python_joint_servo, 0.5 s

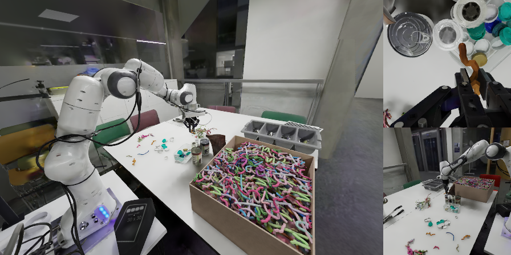R joints -14 30 16 -94 -8 121 -52, 672 -11 194, -3 0 -100, -83 55 3, 16. Camera 6 -647 641, 66 63 -41, 66 -74 -7
arm.servo_j([-0.247, 0.517, 0.273, -1.635, -0.144, 2.107, -0.903])
arm.gripper.move(0.016)

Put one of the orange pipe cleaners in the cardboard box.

arm.servo_j([-0.467, 0.369, 0.215, -1.682, -0.078, 2.043, -1.202])
arm.gripper.move(0.000)
